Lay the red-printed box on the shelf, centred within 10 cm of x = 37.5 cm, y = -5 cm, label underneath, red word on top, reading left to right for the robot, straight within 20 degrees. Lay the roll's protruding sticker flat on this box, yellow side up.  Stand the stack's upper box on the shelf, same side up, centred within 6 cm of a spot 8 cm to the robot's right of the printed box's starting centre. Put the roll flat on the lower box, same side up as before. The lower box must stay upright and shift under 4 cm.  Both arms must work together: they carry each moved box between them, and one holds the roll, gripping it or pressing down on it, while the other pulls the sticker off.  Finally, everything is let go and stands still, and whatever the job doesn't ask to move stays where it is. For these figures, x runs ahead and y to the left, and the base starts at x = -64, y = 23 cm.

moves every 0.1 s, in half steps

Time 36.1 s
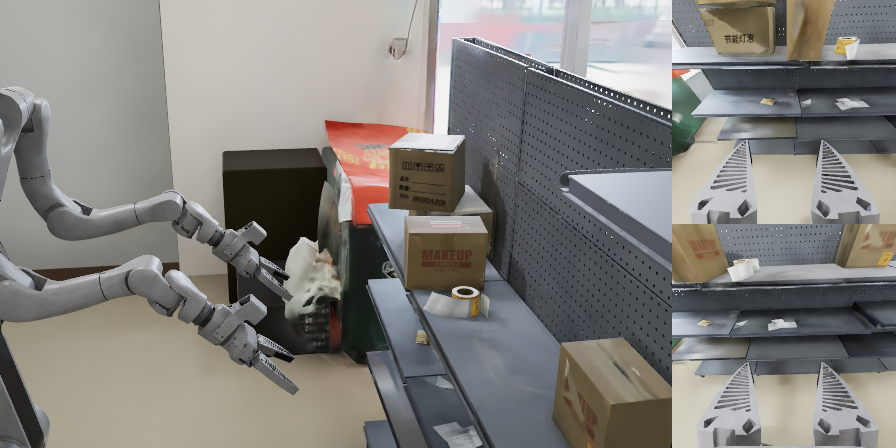C520 R475729627574566508510501400119e329667621 L470727741576564509510502401119e321667737 E500527

R493490507494494496460 L494492499506506499460 E501501
R489482517489488493460 L488484501512510495460
R482472527481480488460 L478474504521516494480
R477466530477476484460 L471470506525522492500
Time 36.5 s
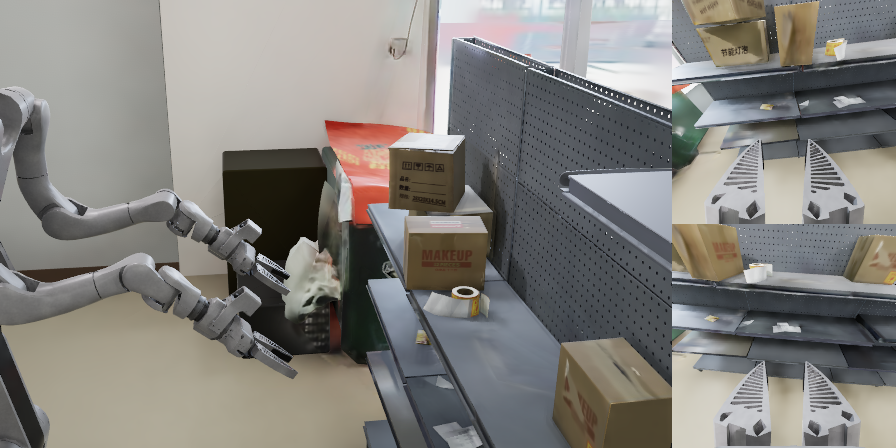C520 R472725632577563510520491402055e325669617 L467722740579561508502511401078e317666741 E500527

R471460534474472480460 L467464507531526491500
R469458539470468479460 L463462509535528489500
R464454543468466479474 L459458507537530489500
R464448545466464477494 L457456506539532489500
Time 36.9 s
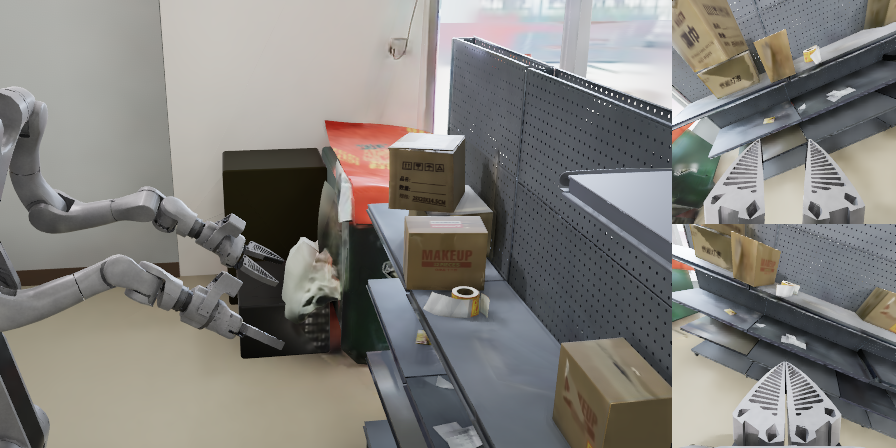C520 R467715641583553516538467413000e316670606 L461713741585552506485535408079e306663753 E500527

R464448547464464475500 L457456504539534489500
R464448547464462475500 L456456502539534487500
R464448549466462477500 L456458500539534487500
R464446547466462477500 L456458500539534489500
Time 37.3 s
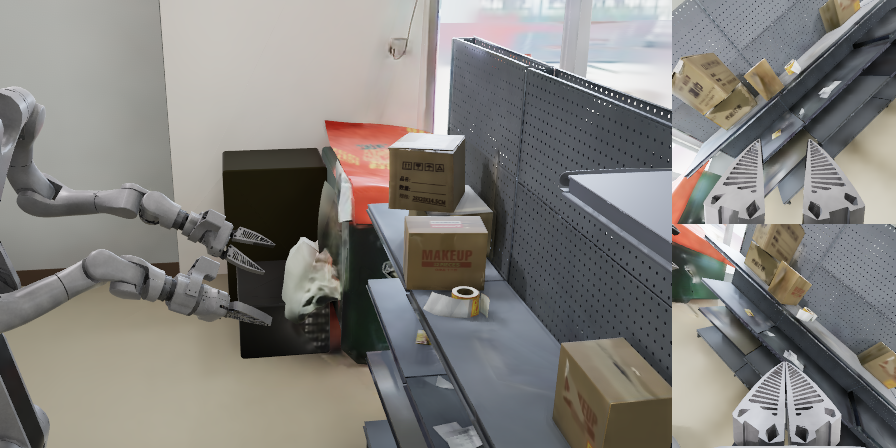C520 R459705651586544527550441437000e312668590 L453703742590543499470560426079e295653767 E500527

R466446549466464475500 L456458500541534489500
R468444549464464475500 L454458498541534489500
R467442551464462475500 L454460496539534489500
R472438550466462475500 L454460494539534489500
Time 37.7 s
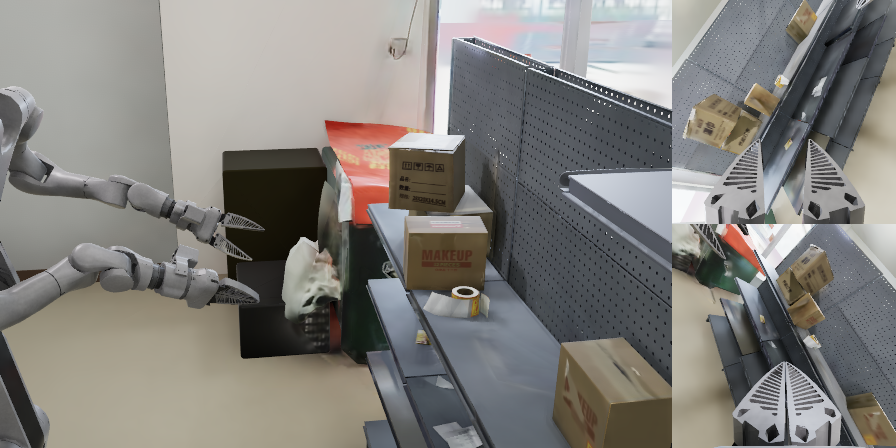C520 R452695662584538539551421467000e315663576 L446693743592537489463581454079e288639779 E500527

R469440552466462475500 L454462494539534489500
R469440554466462475500 L453464492539534491500
R469440552466462475500 L451466490539534491500
R469438552466462473500 L451466490537536491500
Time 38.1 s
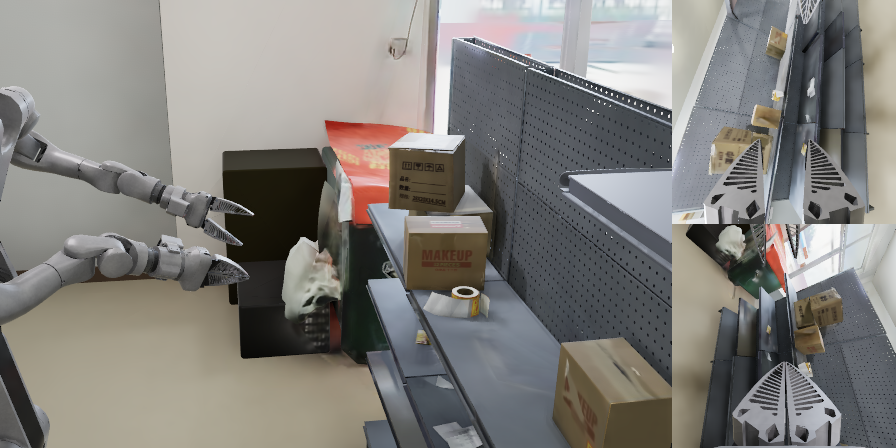C520 R445684673578536552542409500000e322656566 L438682743592533478464592487079e283624786 E500527

R472446546470468475500 L455476488533532493500
R476452540474472480500 L457486490529526494500
R483464531481480486500 L468490493520518498500
R490472521487486489500 L476498496514512499500
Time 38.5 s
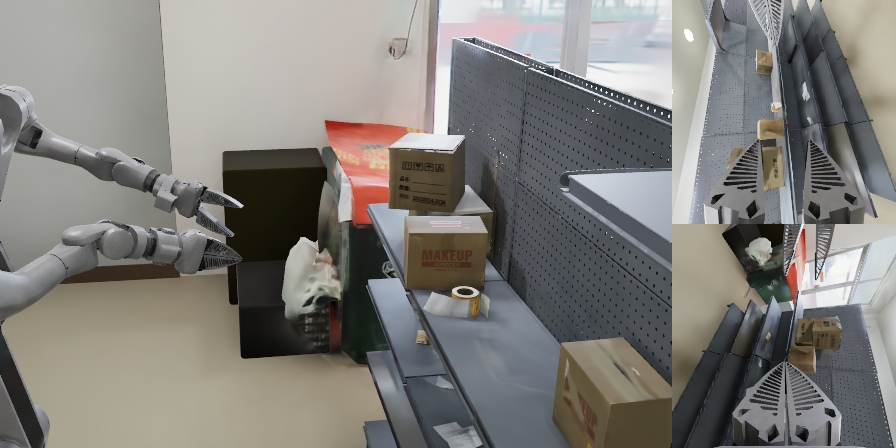C520 R441677680573536559529407521000e328651562 L432677742589533470468594509079e279614789 E500527

R495484512495492494500 L486502497506506501500
R498492504 L492504497
R500496502
R500496502
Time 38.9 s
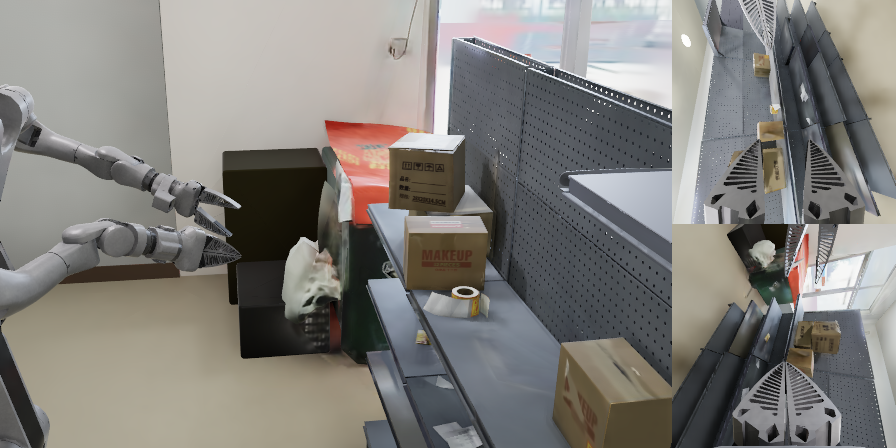C520 R440676681572535560526407524000e329651561 L431677742589534469468594511079e279613789 E500527

R500496502
R500496502
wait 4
B505500500
B510500501
B515500501
B519501501
B521501500
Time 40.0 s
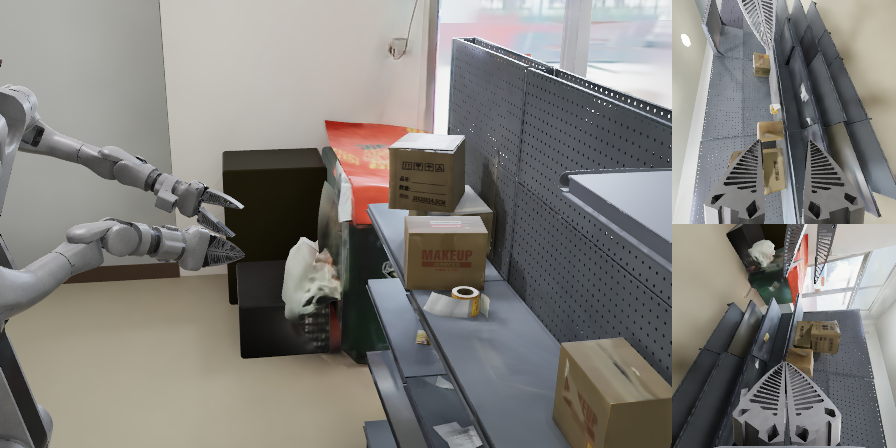C520 R443675682572535560526406524000e332651561 L434677742589534468468594511079e281613789 E500527

B522501500
B522501501
B522501501
B522501501
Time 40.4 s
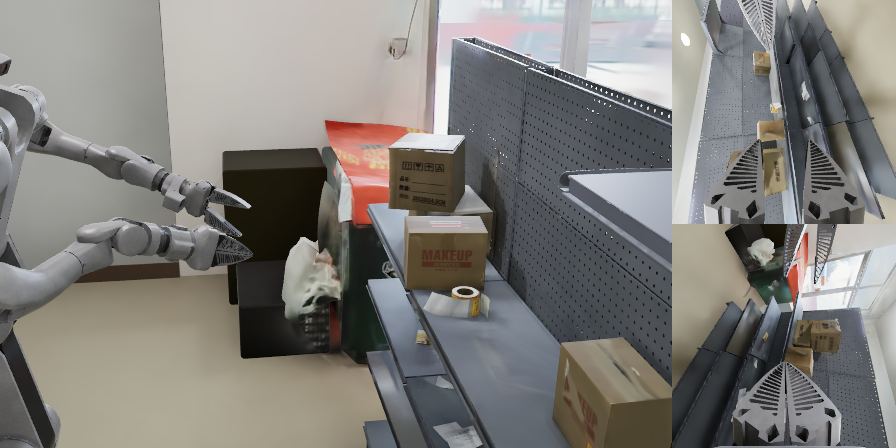C520 R448675682572535560526406524000e337651562 L439677743589534469468594511079e286613789 E500527

B522501501
B522501501
B522501501
B522501501
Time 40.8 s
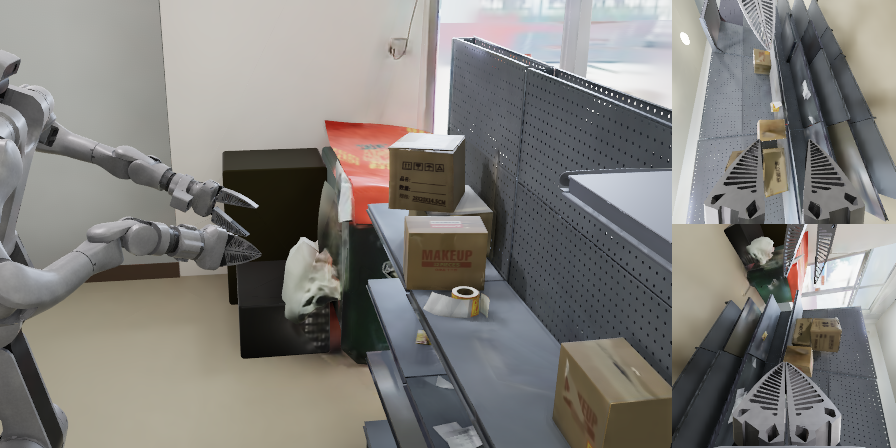C520 R453675683572535560526406524000e342651562 L444677743589534469468594511079e291613790 E500527

B522502501
B522502501
B522502501
B522502501
